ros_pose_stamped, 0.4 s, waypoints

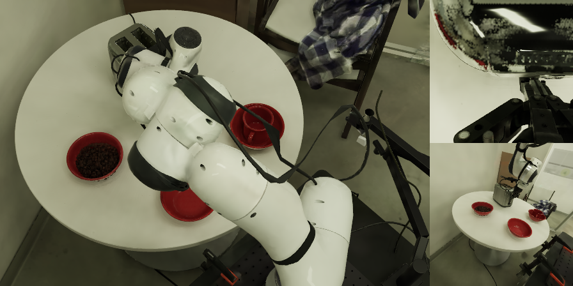R 649 -160 94, 30 0 -95, -3 -100 -1, 0. Camera -110 361 1295, 39 -35 -85, -68 -73 -1
pose: {position: {x: 0.6491, y: -0.1595, z: 0.0936}, orientation: {x: -0.988, y: 0.017, z: -0.151, w: 0.001}}
gripper: {position: 0.0000}

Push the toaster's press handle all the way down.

pose: {position: {x: 0.6414, y: -0.1587, z: 0.1173}, orientation: {x: -0.989, y: 0.015, z: -0.149, w: 0.000}}
gripper: {position: 0.0400}
